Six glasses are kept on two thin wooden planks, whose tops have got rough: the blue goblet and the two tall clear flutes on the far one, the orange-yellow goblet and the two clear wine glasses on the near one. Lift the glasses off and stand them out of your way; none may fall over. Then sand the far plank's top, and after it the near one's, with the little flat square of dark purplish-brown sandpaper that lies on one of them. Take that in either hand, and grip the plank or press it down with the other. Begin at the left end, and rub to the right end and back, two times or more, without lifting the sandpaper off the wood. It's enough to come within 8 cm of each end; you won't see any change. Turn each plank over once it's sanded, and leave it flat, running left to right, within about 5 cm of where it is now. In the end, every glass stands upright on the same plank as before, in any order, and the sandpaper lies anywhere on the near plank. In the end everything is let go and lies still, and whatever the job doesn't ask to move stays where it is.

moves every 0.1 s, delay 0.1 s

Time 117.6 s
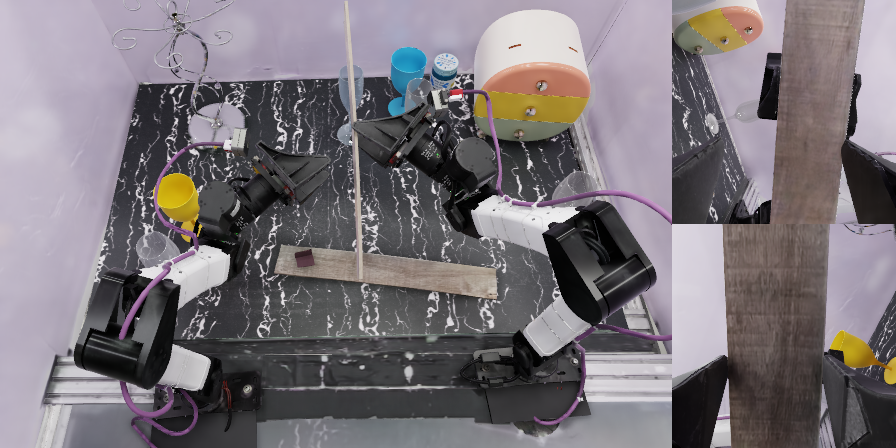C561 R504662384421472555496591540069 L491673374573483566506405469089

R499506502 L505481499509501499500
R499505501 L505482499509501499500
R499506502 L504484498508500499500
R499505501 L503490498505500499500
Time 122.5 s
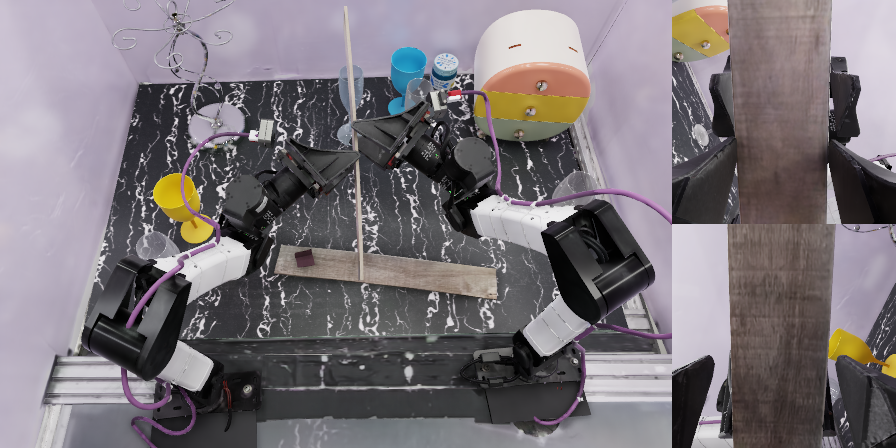C561 R503664385420474555497592539091 L504668375573478564505408462069

R512500501 L499498500
R526501501 L499497500
R538500500500500499500 L499497500
R537496498 L499498500
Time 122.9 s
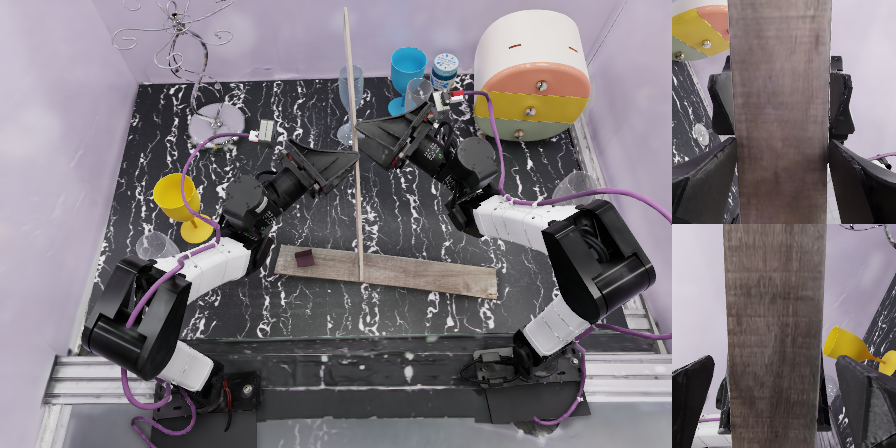C561 R508667387420477556498593537091 L504668375573478564505408462069

R538492489500500496500 L499497500
R537493482497499491500 L499498500
R538500480494500488500 L499497500
R539507479490502483500 L499498500502502502490
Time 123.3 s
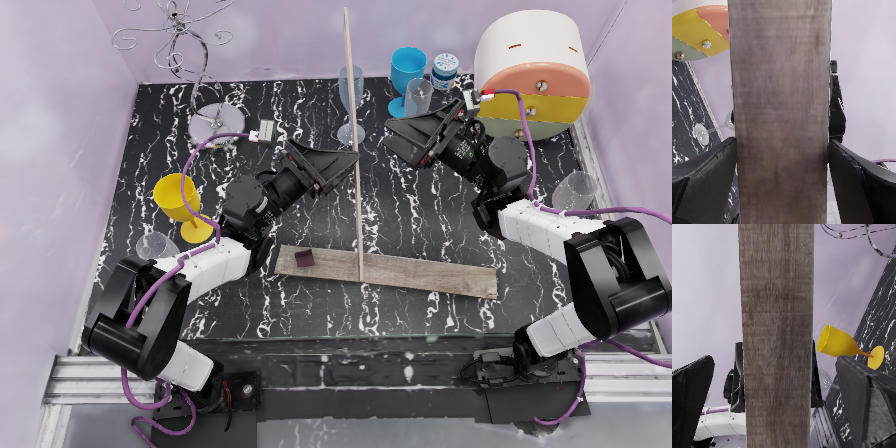C561 R522662384421479558502593537091 L504668375573478564505408462069

R537519478485502478500 L499500501504504504490
R536530476480503474500 L500502503507508509490
R538532476479503473500 L499504506510512513490
R538530475479503472500 L498505509513514517490
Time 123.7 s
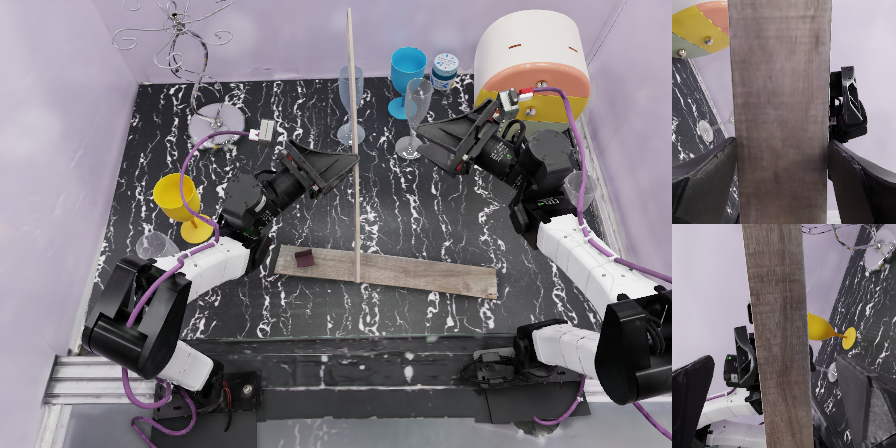C561 R534663379423499564521594527091 L503670375577480560509409459069

R538529473479503472500 L500504509515517519490
R537533470478503472500 L501507506515519520490
R536535466478502472500 L502511505514520521490
R535537463478502473500 L501515505513520522490
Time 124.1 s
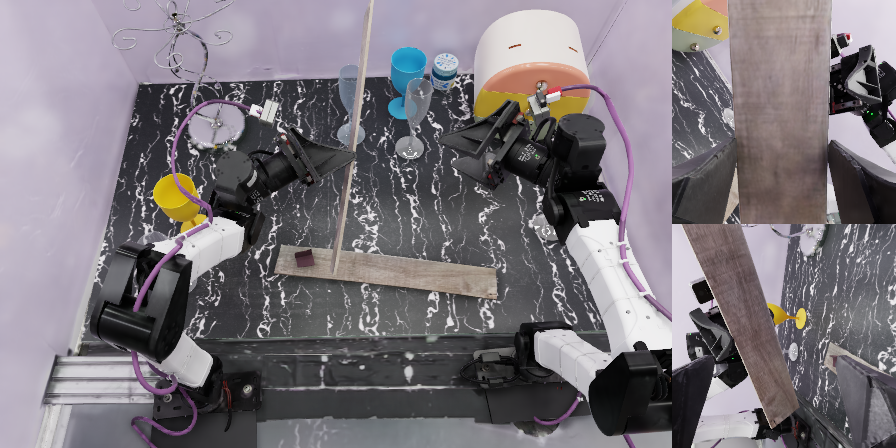C561 R546668374430527566545589510091 L502670379587485547516419444069

R536537462479502473500 L499517505512519522490
R536538461480503473500 L498519505512519522490
R535537460481503472500 L497521506512519522490
R534537460482503472500 L497524506511519522490
